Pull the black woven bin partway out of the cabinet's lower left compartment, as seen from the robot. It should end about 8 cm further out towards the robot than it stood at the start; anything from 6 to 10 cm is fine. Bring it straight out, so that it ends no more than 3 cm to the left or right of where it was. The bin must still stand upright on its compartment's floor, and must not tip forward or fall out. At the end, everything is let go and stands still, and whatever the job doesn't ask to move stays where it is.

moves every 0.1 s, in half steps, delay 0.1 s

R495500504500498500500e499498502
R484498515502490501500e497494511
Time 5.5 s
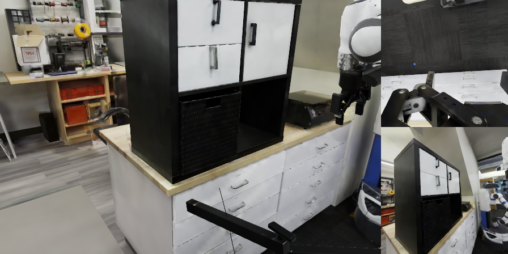C521 R624572454516598510413519454088e666492340

R465494536506478505500e492486523
R439488560509464508500e487478540
R414484581513450509500e480468558
R390478598516438510500e471460576
R367474614517428509500e461456591
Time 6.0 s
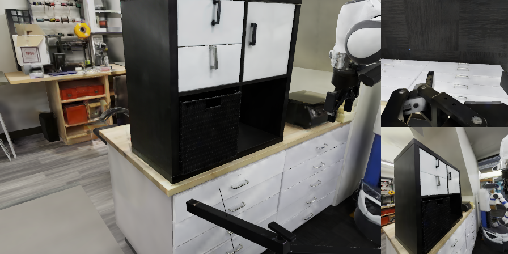C521 R617571461511598518422520441088e665490344

R351472623519422509500e452454604
R337472629525416507500e443456616
R325472633529412506500e435460622
R316472631534410502500e430466626
R313472628538410501500e424474628
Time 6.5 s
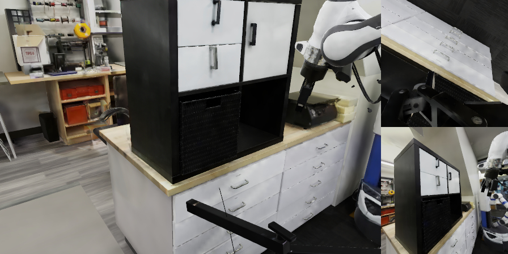C521 R594566479494594534454528416088e660484357

R311474620541412498500e419482625
R315476613545416497500e416490622
R320476603547420496500e416498616
R329478592549426496500e416506609
R343480581548434494500e419512598
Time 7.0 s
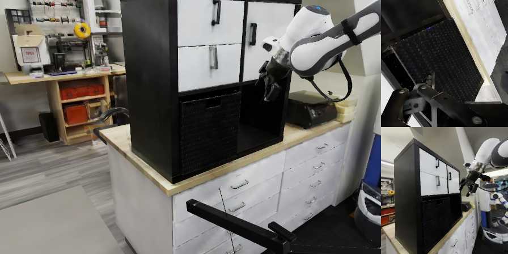C521 R559562500470581550507554416088e646480378

R358480570546442494500e424516588
R376482561543450495500e433518575
R396482551539460497500e442518564
R418484540530470497500e453518550
R440484531522480497500e467514535
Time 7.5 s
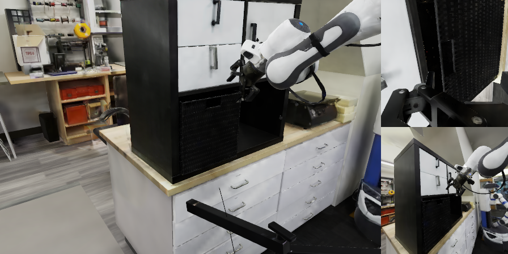C521 R537561509455569557534572440088e635482392

R463484522515488500500e477508522
R479482519511492501500
R488482516509496501500
R492484515507498502500
R491486513507498502500
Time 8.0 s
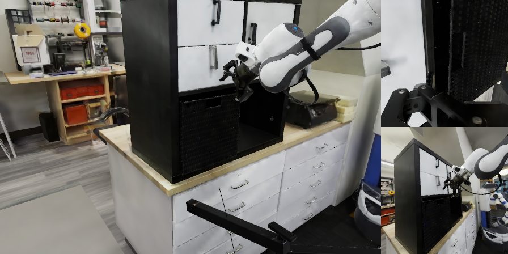C521 R532561511452566558539575446088e632484395

R491486513505498503500
R493490511
R494494508
R495498504
hold
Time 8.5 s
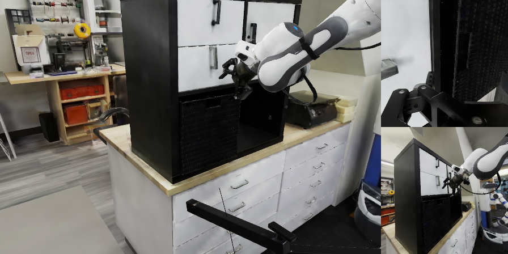C521 R531559512451564559539576448088e631484395

hold
hold
hold
hold
R493510512500500500460
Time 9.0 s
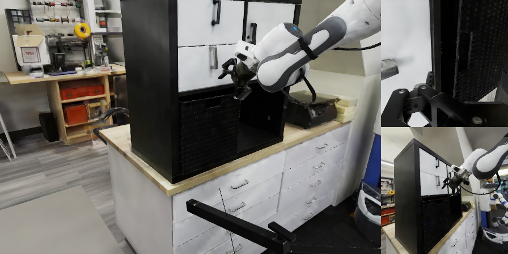C521 R530559513451564559538577448088e630484396

R483522526500500500460
R473536542500500500460
R463544551500500500460
R469536541500500500460
R471532540502500499469
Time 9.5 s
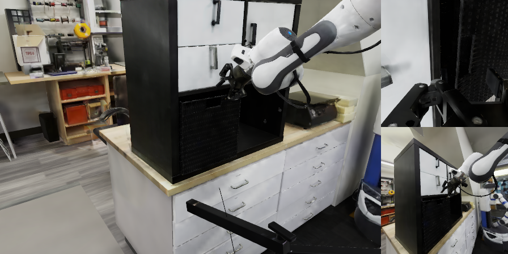C521 R528563517451565559539576448052e627486400

R473526535502500499479
R476522532500500500488
R479520527
R480516525
R484514522
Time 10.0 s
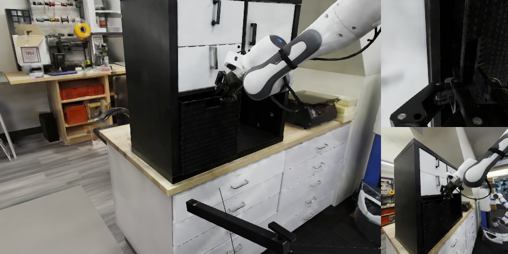C521 R524569522451565559539576448026e622490406

R487512519
R489510518
R488510516
R490510516
R491508513
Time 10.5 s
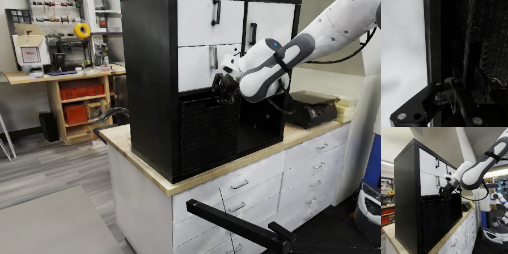C521 R521571525451565559539576448026e619492409

R495504510
R496502507
R498500507
R499498504
R501498504
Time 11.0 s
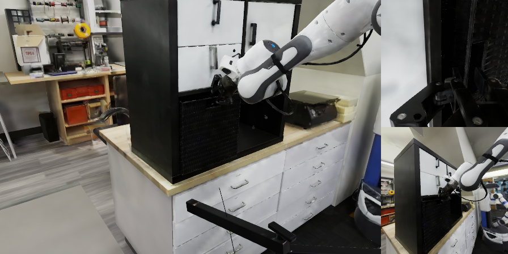C521 R520572526451565559539576448026e618493410

hold
hold
R501500502500500500474
R498500501500500500474
R498500499500498500477
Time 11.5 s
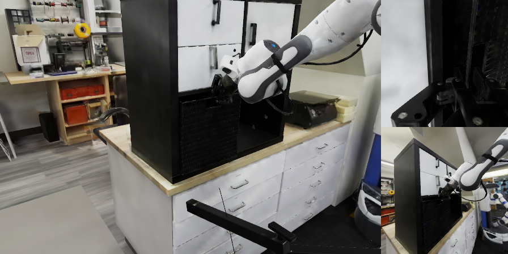C521 R521572526451565559539576448018e618493410

R498500499500498500487
R499502498500498500491
R499502498502500499491
R499502498502500499491
hold
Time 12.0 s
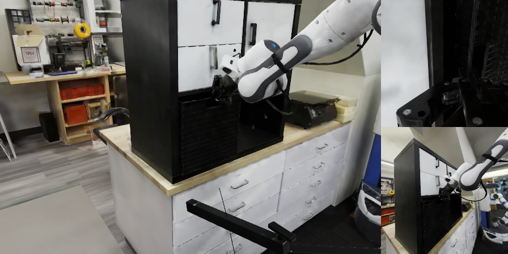C521 R521572526451565558538576448009e619493411

hold
hold
hold
hold
hold
hold
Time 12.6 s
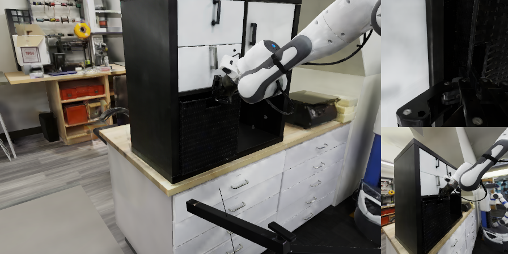C521 R520572527451564559539577449009e618493411

hold
hold
hold
hold
hold
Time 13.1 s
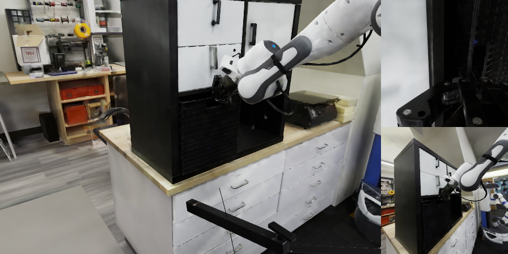C521 R520572527451564559539577449009e618493410

hold
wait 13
R505500490
R510498484
R518498471
R529496460
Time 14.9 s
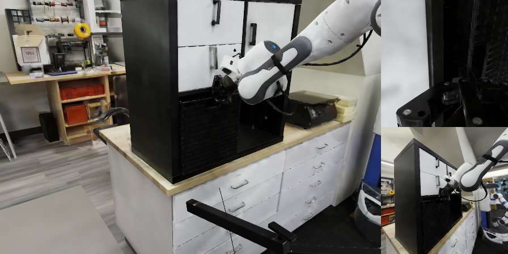C521 R520572526451564559538577449009e618493410

R542496445
R550496439
R548496444
R546496446
R542494454
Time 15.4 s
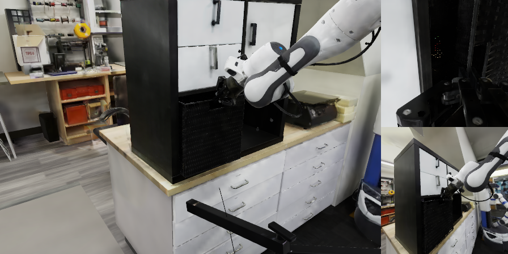C521 R524572520450563560537578449009e621490406

R540494459
R535494464
R533494471
R532494474
R530492474
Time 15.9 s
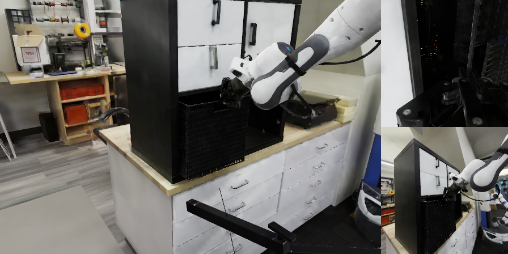C521 R528572515450563559537577448009e624488402

R530492476
R529492479
R526492484
R523490487
R520490492
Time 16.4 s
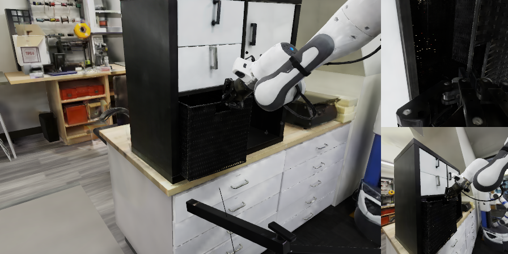C521 R529573512450564559537577448009e625487400

R519490494
R517490495
R518490497
R516490497
R513490500
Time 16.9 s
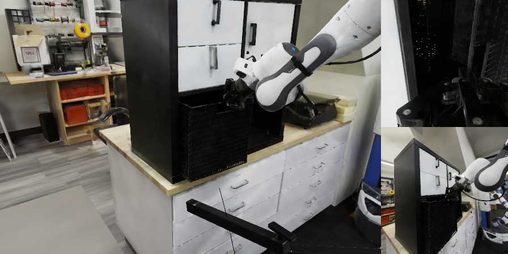C521 R530573511451564559538577448009e626486400

R509490501
R506490505
R502492506
R499492504
R497492505
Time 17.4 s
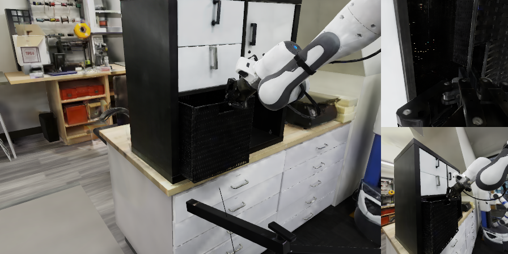C521 R532572511451565559539576448009e627486399

R497492505
R497492505
R497492505
R497492505
R497492505
R497492505
R497492505500500500523
R495492504501500502523
R495494504501500502522
R496504501499502502513
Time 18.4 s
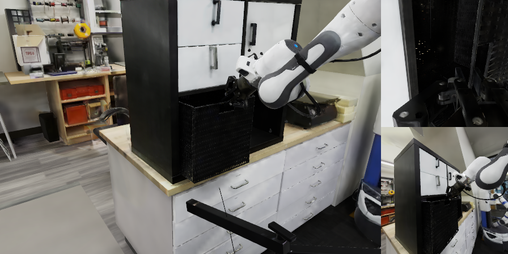C521 R532570511451564559539577449023e627486398

R496514499
R496520499
R498518499
R496518499
R496516499
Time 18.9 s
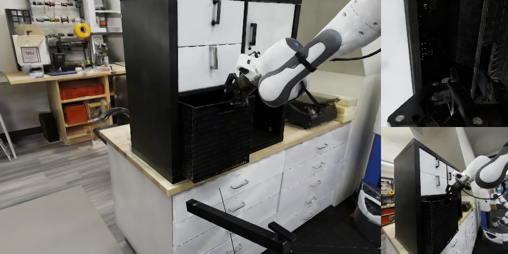C521 R532569511451564559539577449032e628485398

R496512499
R496506499
hold
R505488496
R514480490
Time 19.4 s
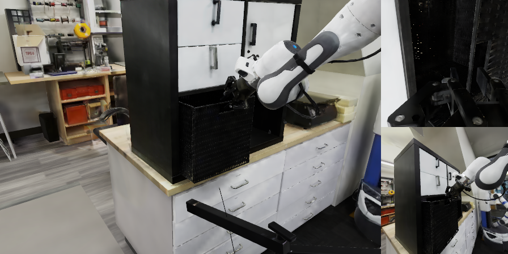C521 R532572511451565558539576448032e627486398

R527462473
R539444457
R552432438
R565428424
R562448435
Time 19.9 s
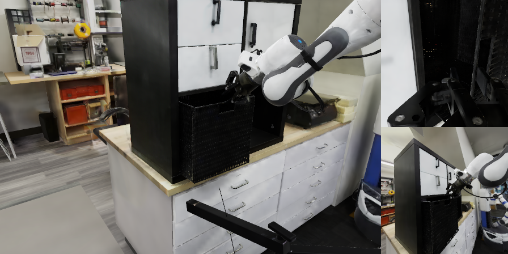C521 R533566509450563559537578449032e630484396

R550470451
R535490464498498494500
R523502474498498494500
R517506480498498494500
R516504485500498494500
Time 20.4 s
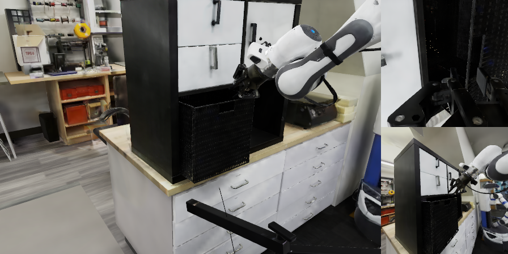C521 R538559503450563559536578448032e639481389

R512498486
R512496490
R509496495
R504498499
hold
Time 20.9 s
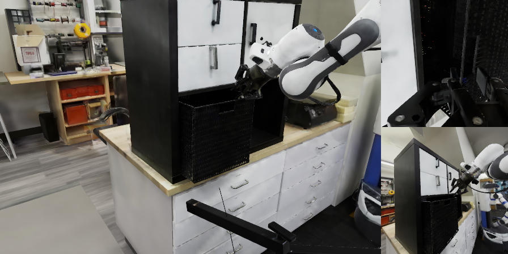C521 R541560501451564559539576449032e640481387

hold
R497502503
R497502503
R497502503
R497502503
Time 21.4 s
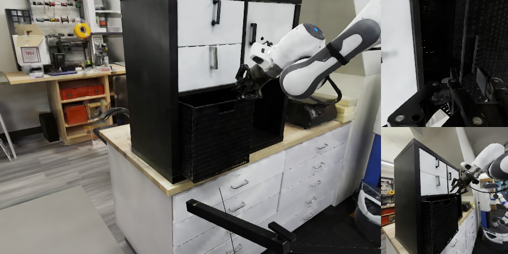C521 R541560500451564559539576449032e641481386

R497502503
R497502503
R497502503
R497502503
R497502503
R497500503
R497500503
R497498503
R497498503
R497496503
R499496504
R499496504
R499498502
hold
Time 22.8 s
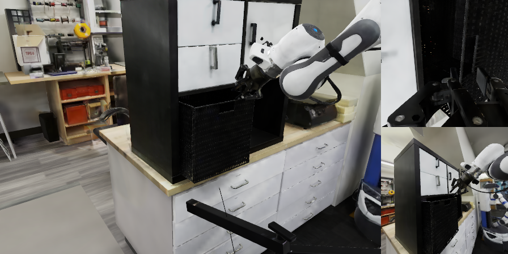C521 R540560501451565559539576449032e640481386

hold
hold
hold
hold
hold
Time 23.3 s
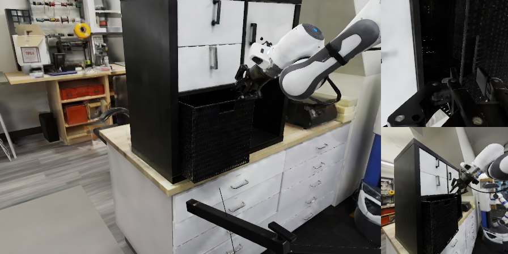C521 R540560501451564559539576449032e640481387

hold
hold
hold
hold
hold
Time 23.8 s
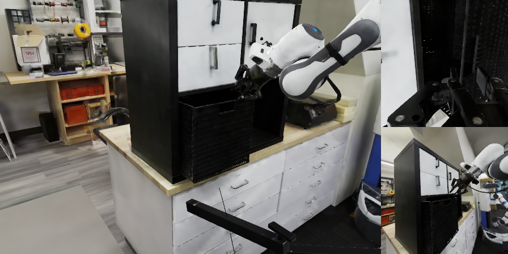C521 R540560501451564559539576449032e640481387

done
